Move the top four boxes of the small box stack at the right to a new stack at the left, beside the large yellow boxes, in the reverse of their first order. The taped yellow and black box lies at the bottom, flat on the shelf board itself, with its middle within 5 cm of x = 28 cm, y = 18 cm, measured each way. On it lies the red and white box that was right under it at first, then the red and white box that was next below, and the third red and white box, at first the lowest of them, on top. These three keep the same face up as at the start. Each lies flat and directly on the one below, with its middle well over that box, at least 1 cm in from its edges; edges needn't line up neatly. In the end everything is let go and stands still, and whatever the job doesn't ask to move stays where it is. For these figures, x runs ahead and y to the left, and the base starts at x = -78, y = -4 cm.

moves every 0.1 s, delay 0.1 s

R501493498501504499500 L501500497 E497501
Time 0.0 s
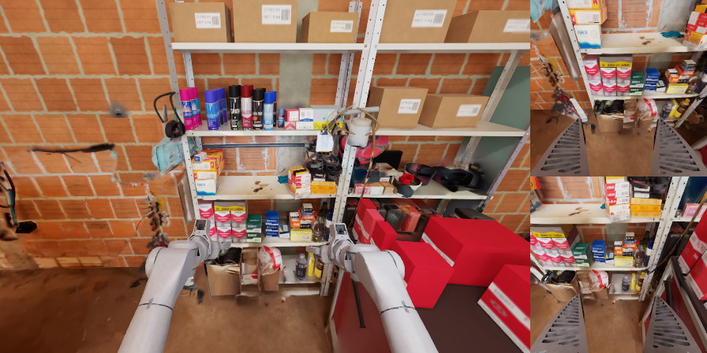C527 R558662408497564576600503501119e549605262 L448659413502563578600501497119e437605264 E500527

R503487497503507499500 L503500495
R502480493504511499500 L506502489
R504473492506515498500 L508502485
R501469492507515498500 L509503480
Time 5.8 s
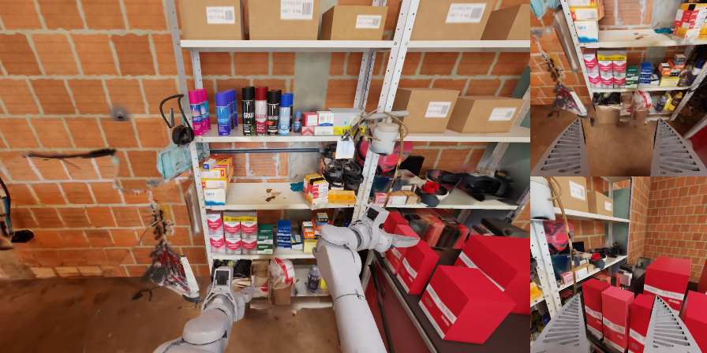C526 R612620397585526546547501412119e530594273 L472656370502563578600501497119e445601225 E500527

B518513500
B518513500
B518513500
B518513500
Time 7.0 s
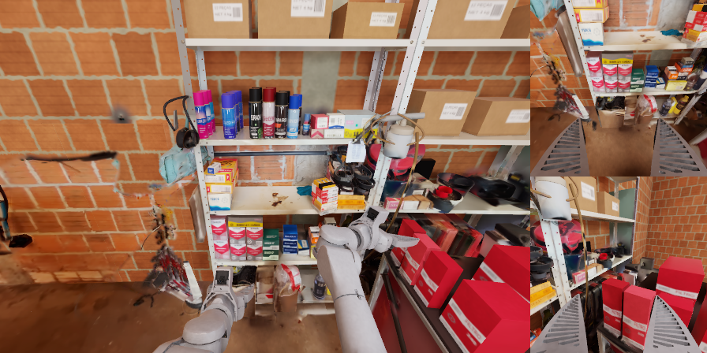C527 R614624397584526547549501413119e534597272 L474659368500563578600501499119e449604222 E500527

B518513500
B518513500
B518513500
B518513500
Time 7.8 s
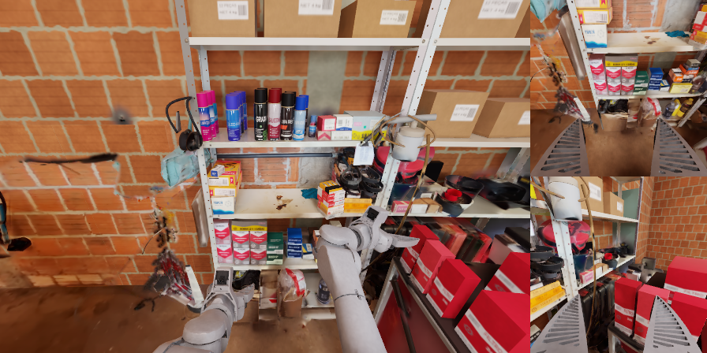C527 R613625395585526546548501412119e532598271 L473660367501563578600501498119e447605222 E500527

B518513500
B518513500
B518512500
B518512500
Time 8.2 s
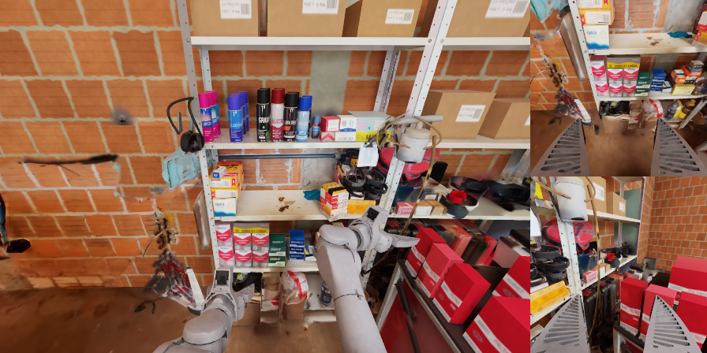C527 R617626398585526546548501412119e536600273 L476662370501563578600501498119e451607224 E500527

B518513500
B518513500
B518513500
B518513500
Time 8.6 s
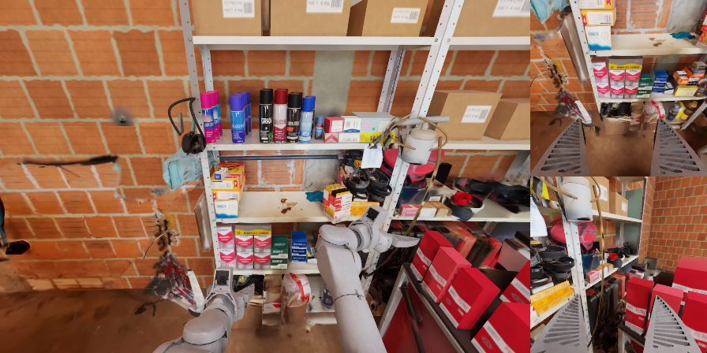C528 R615623394585526547548501412119e535597270 L475659366501563578600501498119e450604220 E500527

B518513500
B518513500
B518513500
B518513500
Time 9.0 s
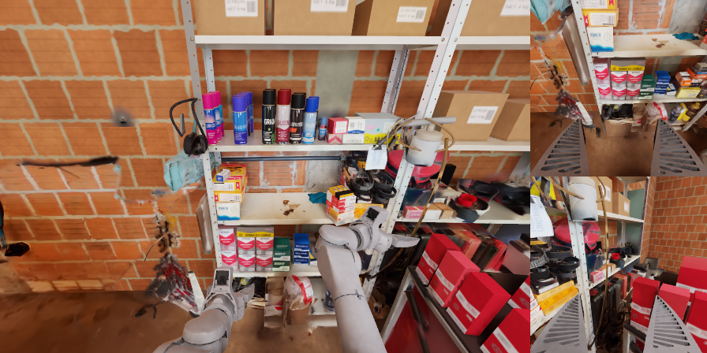C526 R612622394585526545547501411119e529596270 L471658368502563578600501496119e443603223 E500527

B518513500
B518513500
B518513500
B518513500
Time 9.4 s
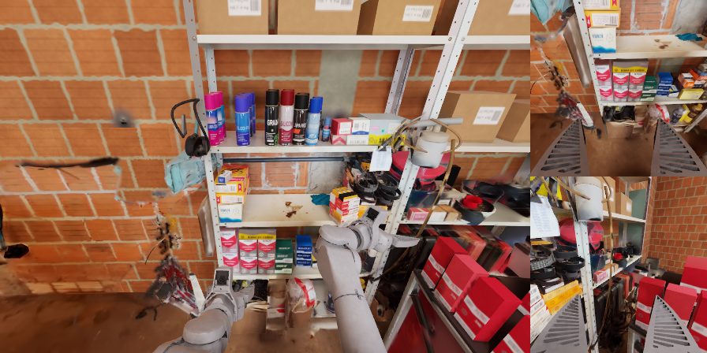C526 R613620397585526546548501412119e532593273 L473655370501563578600501498119e446600224 E500527

B518513500
B518513500
B518513500
B518513500
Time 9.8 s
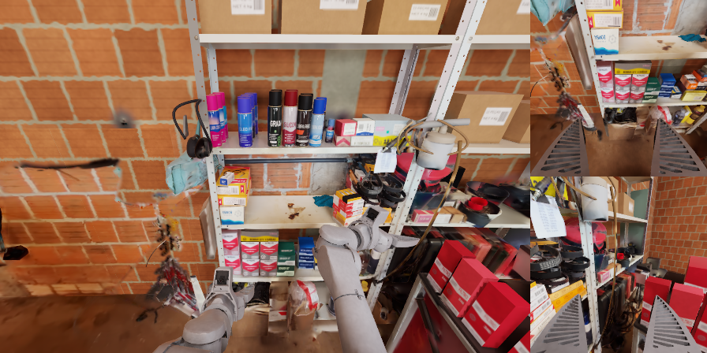C527 R615625394585526546548501412119e533598270 L474660366501563578600501498119e448605221 E500527

B518513500
B518513500
B518513500
B518513500
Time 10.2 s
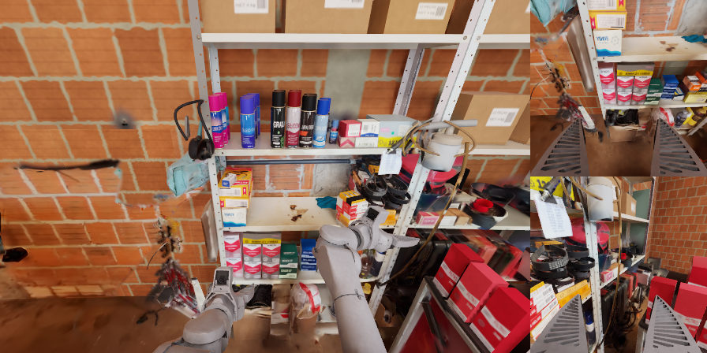C528 R614625395585526546547501412119e532598271 L474660368501563578600501497119e447605222 E500527

B518513500
B518513500
B518513500
B518513500
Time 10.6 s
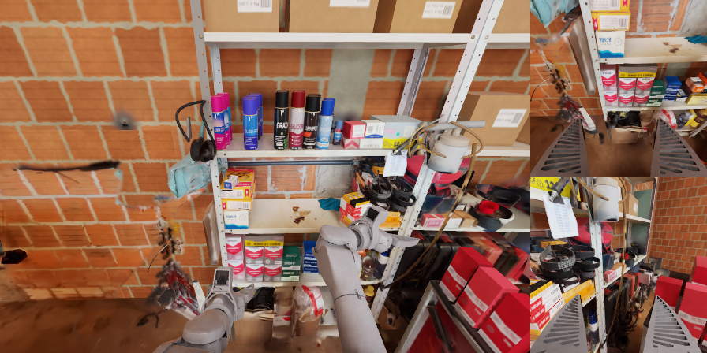C526 R610618392585526546548501412119e529591267 L470653364501563578600501498119e444598218 E500527

B518512500
B518512500
B518513500
B518513500
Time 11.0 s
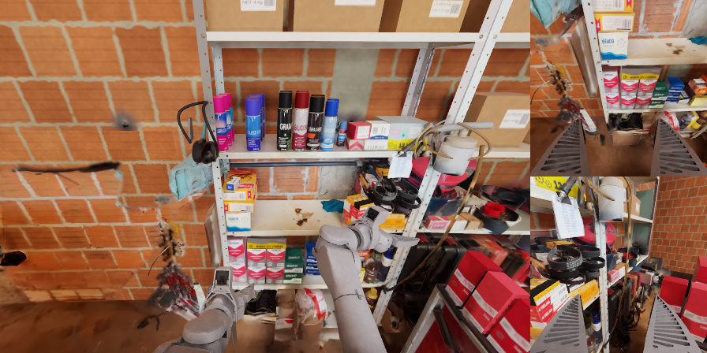C527 R612622392585526546547501412119e530596268 L471658365502563578600501497119e444603220 E500527

B518513500
B518513500
B518513500
B518513500
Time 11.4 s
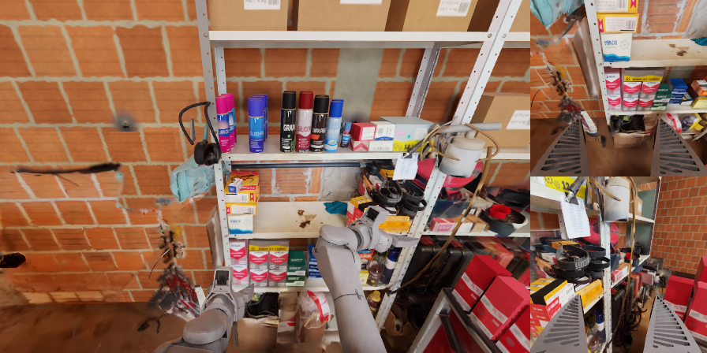C527 R614622396585526546548501412119e533596271 L474658368501563578600501498119e448603222 E500527

B518513500
B518513500
B518513500
B518513500
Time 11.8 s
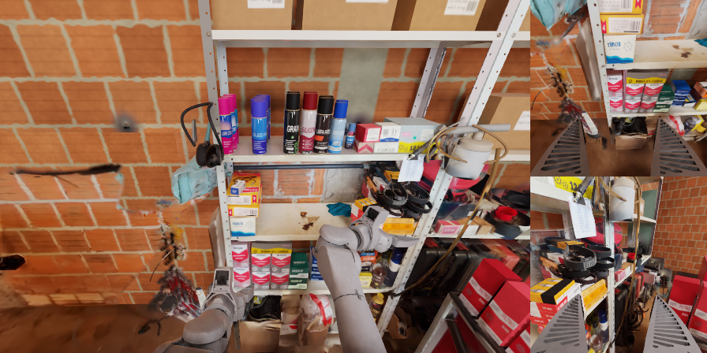C527 R615620394585526546548501412119e534593270 L475655366501563578600501498119e449600221 E500527

B518513500
B518513500
B518513500
B518513500
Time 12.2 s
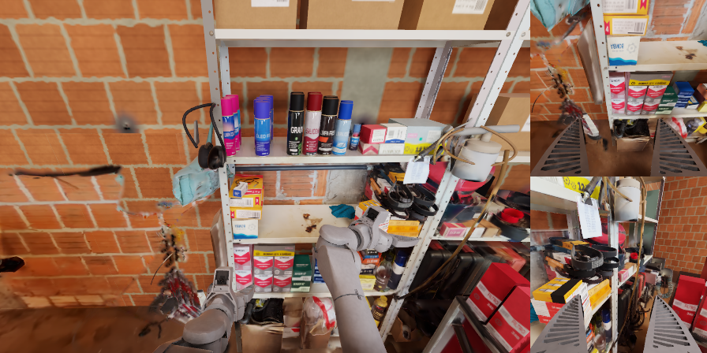C526 R614623395585526546548501412119e533596271 L473658367501563578600501498119e448603222 E500527

B518513500
B519513500
B519513500
B518513500
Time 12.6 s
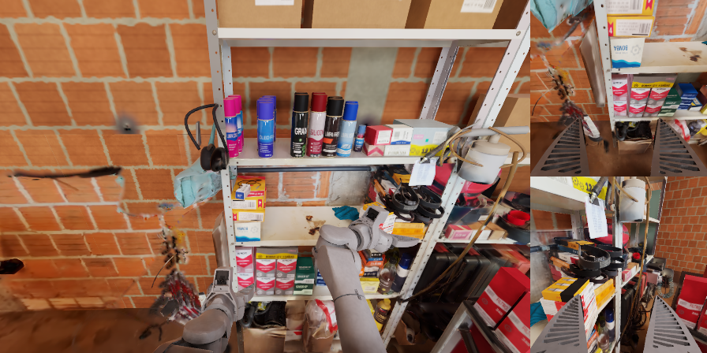C527 R612619394585526546547501412119e530592270 L471654367502563578600501497119e444599222 E500527

B518513500
B518513500
B518513500
B518513500
